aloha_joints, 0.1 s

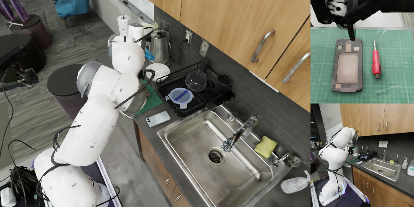R joints 13 47 41 -81 -25 112 -122, 503 485 126, -12 1 -99, 5 100 0, 89. Camera 161 -269 909, 34 51 -79, 83 -55 0
[0.224, 0.818, 0.709, -1.412, -0.435, 1.961, -2.130, 1.00]

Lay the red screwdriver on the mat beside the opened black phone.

done
